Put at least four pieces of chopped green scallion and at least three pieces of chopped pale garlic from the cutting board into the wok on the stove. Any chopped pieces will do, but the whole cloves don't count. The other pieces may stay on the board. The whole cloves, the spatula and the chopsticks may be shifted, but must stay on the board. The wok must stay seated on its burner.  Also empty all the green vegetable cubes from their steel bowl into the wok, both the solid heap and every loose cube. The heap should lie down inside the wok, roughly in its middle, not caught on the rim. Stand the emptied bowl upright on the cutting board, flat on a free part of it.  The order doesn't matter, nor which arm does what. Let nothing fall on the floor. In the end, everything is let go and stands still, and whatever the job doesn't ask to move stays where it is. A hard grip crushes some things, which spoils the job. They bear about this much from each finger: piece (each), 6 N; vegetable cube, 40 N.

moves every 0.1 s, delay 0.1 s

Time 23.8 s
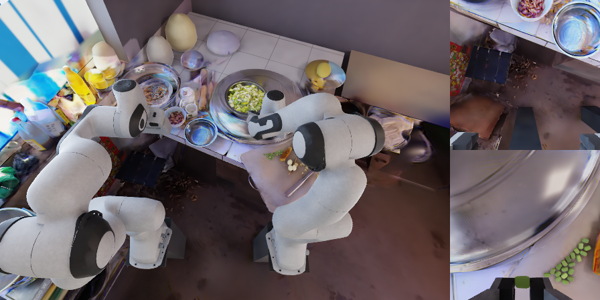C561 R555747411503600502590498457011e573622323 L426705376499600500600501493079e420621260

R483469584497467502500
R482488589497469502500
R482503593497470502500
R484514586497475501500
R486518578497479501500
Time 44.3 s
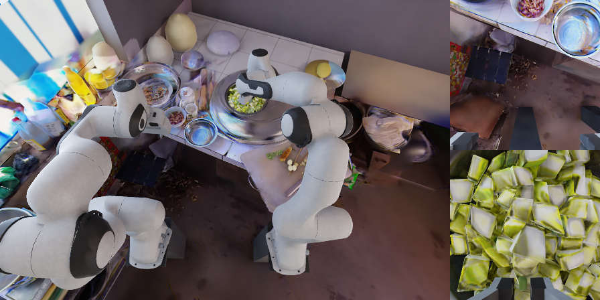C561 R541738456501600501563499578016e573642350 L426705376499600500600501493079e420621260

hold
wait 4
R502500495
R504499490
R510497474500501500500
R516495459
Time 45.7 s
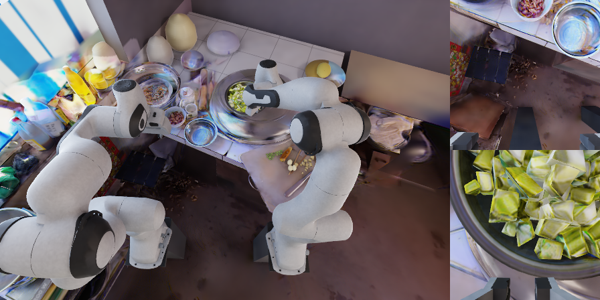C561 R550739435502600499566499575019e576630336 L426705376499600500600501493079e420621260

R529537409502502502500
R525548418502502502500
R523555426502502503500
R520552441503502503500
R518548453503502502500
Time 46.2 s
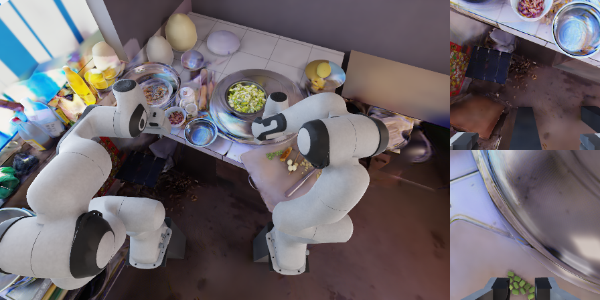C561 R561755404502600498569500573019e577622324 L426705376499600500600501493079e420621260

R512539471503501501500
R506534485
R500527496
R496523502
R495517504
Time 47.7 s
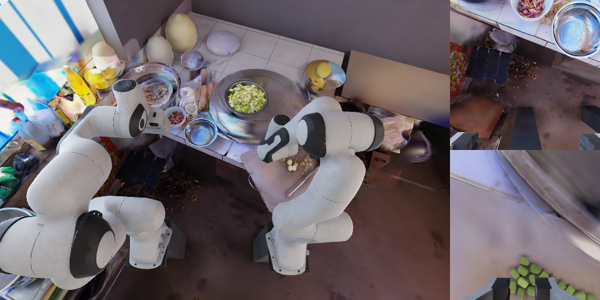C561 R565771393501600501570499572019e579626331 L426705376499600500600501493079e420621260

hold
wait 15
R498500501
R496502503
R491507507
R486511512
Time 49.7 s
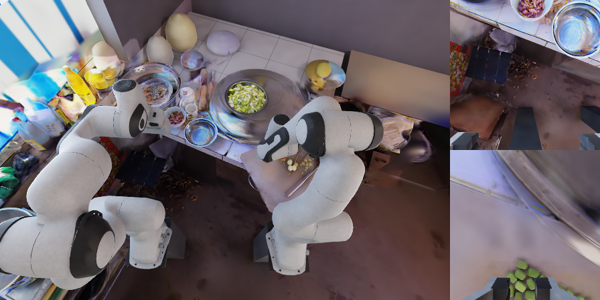C561 R565771394501600501569499572019e578627333 L426705376499600500600501493079e420621260

R486516513
R489522512
R493524509
R497524508
R498521507
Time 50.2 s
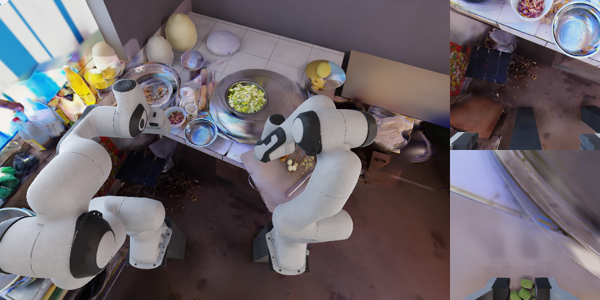C561 R561774396501600501569498572019e577629336 L426705376499600500600501493079e420621260

R498517507
R498513506
R498510506
R498508505
R499507504
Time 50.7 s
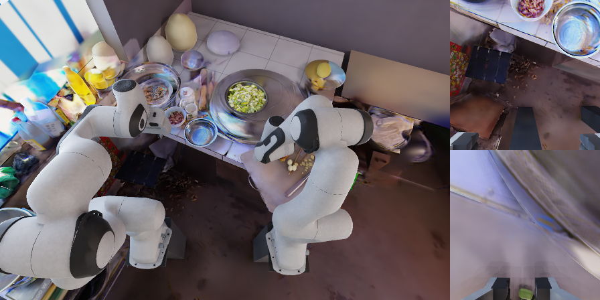C561 R561777396501600501569499572019e577631339 L426705376499600500600501493079e420621260

R501507503
R502507500
R503506499
R504505498
R502505498
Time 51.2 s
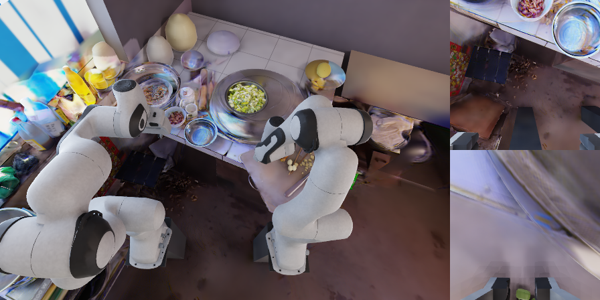C561 R562778396501600501569499572019e577632339 L426705376499600500600501493079e420621260

R501504498
R500504498
R500504498
R500504498
R500504498
R500504498
R500503499
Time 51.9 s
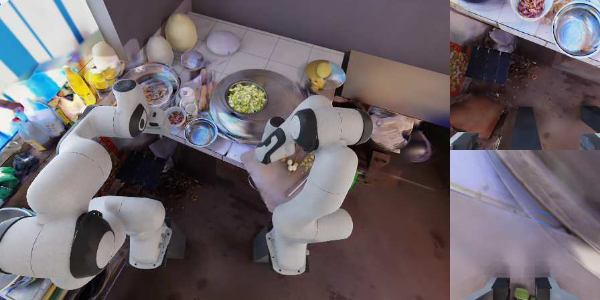C561 R562779396501600501570499572019e577632340 L426705376499600500600501493079e420621260

R500501499
hold
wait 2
R500499500500500500493
R500499500500500500493
hold
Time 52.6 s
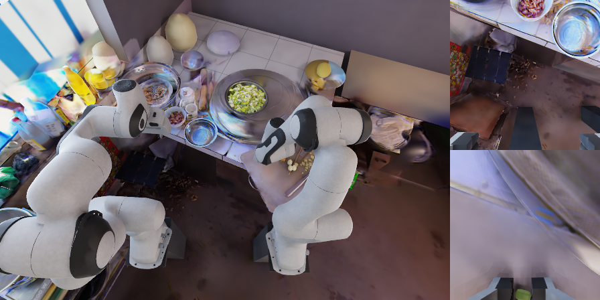C561 R563780395501600501570499572012e577632340 L426705376499600500600501493079e420621260

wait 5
R500493500
R500486500
R499468505500502500500
R497452508499503500500
R493435522498508500500
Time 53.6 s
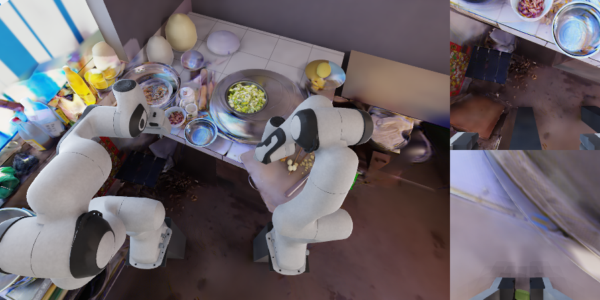C561 R562777397500600502570498571011e577631338 L426705376499600500600501493079e420621260

R490423536498512500500
R486418550498515500500
R482419557498518500500
R478431566498520501500
R474443572497521501500
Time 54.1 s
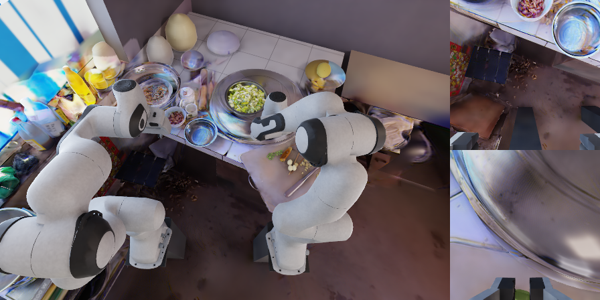C561 R558750413502600504581496558011e576623326 L426705376499600500600501493079e420621260

R470463580496520502500
R467480586495519503500
R469499584495517503500
R473512581495515502500
R480518567495511501500
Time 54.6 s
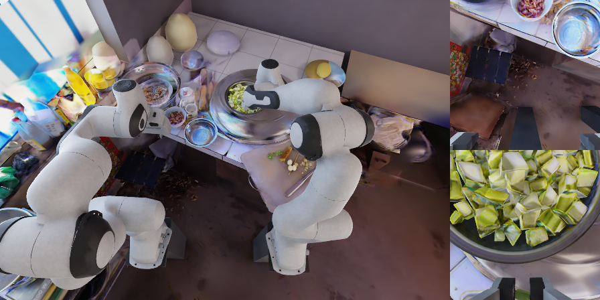C561 R548733440502600505593497538011e574628334 L426705376499600500600501493079e420621260

R484517555495509501500
R489512540496506500500
R492506530497504500500
R495502520497503499500
R496500514497502499500
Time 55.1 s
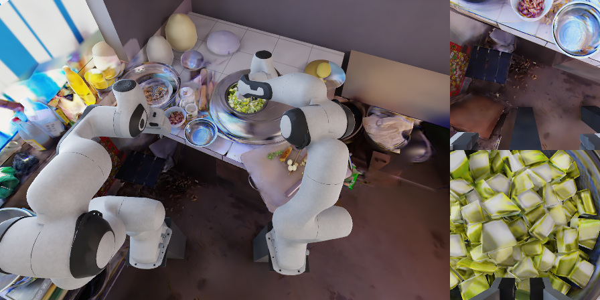C561 R544738456500600503596499528011e572640348 L426705376499600500600501493079e420621260

R497500509497501499500
R498501506497500499500
R499501504497500499500
R500501503
R500501503
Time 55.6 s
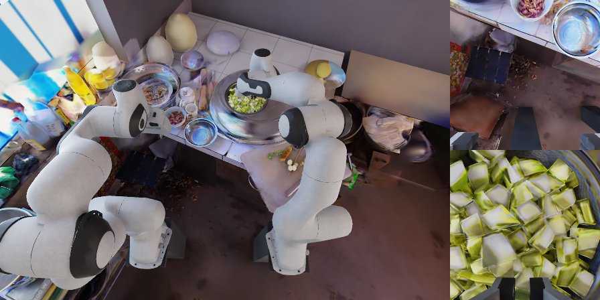C561 R543738458500600503596499528011e571642349 L426705376499600500600501493079e420621260

R500501503
R499501503
R499501503
R499501502
hold
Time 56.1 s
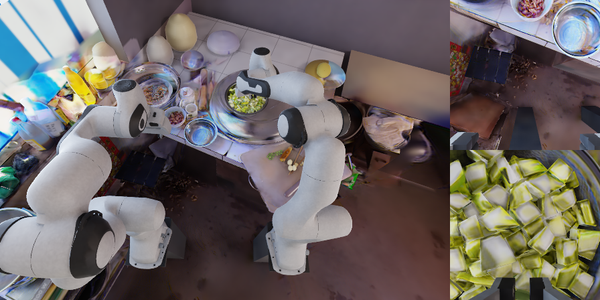C561 R543738458501600500596499527011e571643350 L426705376499600500600501493079e420621260

hold
hold
hold
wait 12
R500499498500500500511
R501499498500500500511
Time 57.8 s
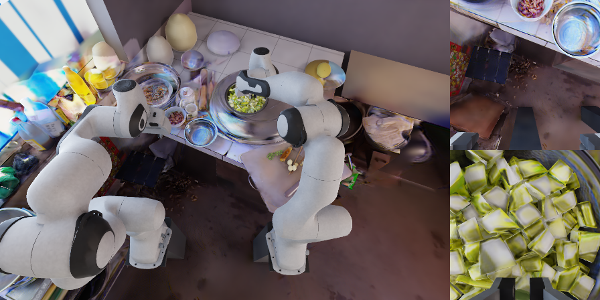C561 R543738459501600500596499527013e571643351 L426705376499600500600501493079e420621260

R501499498500500500507
R500499498
R500500498
R501500498
hold
hold
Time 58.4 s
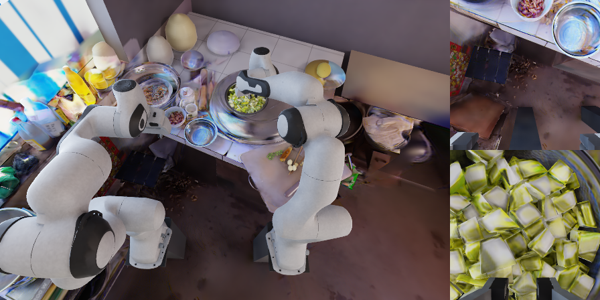C561 R543738459501600500596499527022e571643351 L426705376499600500600501493079e420621260

R504500495500501500500
R508499491500502500500
R518498478500505501500
R527496467501507501500
R540495451502509502500
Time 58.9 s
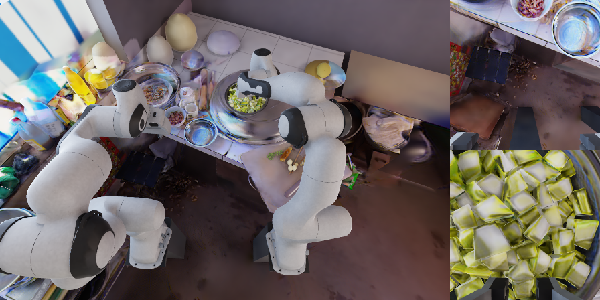C561 R545738455503600499597498526022e572640348 L426705376499600500600501493079e420621260

R549495437502512502500
R556497426502513502500
R558499420502514502500
R557503418503513503500
R555507418503513503500
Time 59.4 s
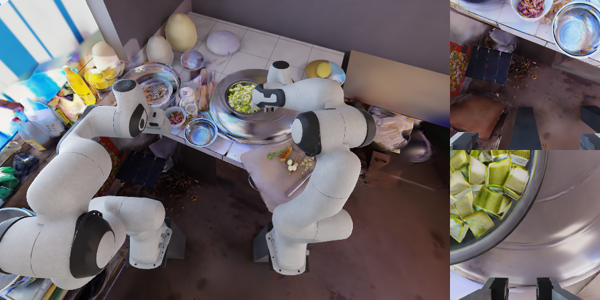C561 R565738434503600498599497512022e577628333 L426705376499600500600501493079e420621260

R554512419503511502500
R554516422503510502500
R553520425504509502500
R553522427504508502500
R553524429504508502500
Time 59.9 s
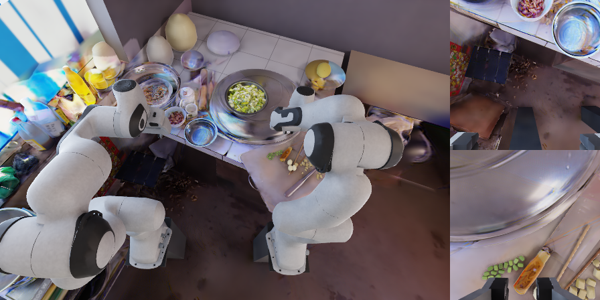C561 R587745404503600497600497496022e580619316 L426705376499600500600501493079e420621260

R553524431504508502500
R553524432504508502500
R554524434504508501500
R554524436504507501500
R553524438504507500500
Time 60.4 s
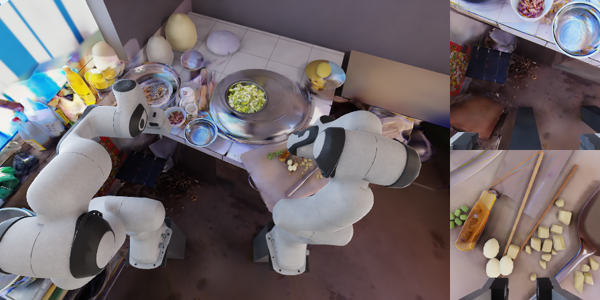C561 R608756376501600497599498484022e584617308 L426705376499600500600501493079e420621260

R548522447504506500500
R543522455504506499500
R531523472503503499500
R523526484
R515525496
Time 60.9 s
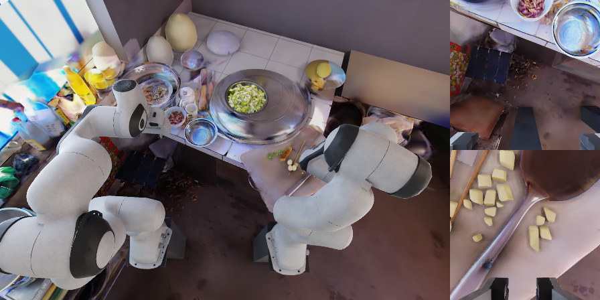C561 R622764355500600499597499475022e589617307 L426705376499600500600501493079e420621260

R511523502
R508519506
R508515509
R509510510
R509507510
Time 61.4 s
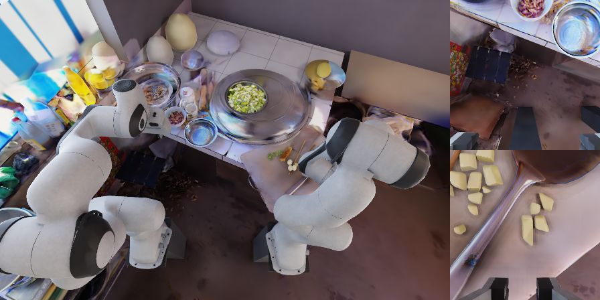C561 R623769352500600499597499475022e592619313 L426705376499600500600501493079e420621260

R510506510
R509505510
R509505510
R508505508
R505505506
